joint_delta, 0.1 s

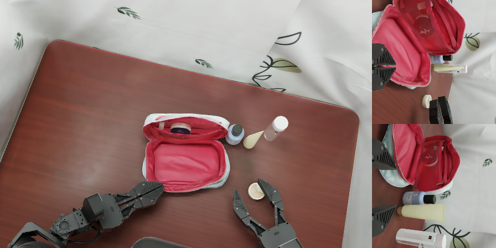R joints 55 -7 -5 -134 -1 -1 35, 287 -124 64, 75 59 -30, 61 -79 -3, 61. L joints 59 23 5 -136 3 0 -31, 229 100 53, 63 -68 -38, -73 -68 -1, 3. Camera 156 7 1018, 26 7 -96, 25 -97 0

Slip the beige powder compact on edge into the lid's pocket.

R566511469476494492459501 L500500500500500500500499
